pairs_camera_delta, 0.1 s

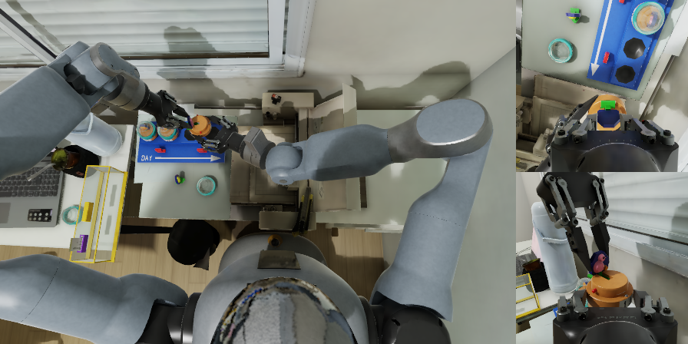R -170 -132 856, -81 -38 45, 52 -81 26, 64. L -193 -139 812, 42 16 89, -22 -93 28, 31. Camera 1002, -5 -22 -97

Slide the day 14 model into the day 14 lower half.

R: position x=+0 y=+0 z=+0 grip=-41 | L: position x=+5 y=+0 z=+1 grip=-31
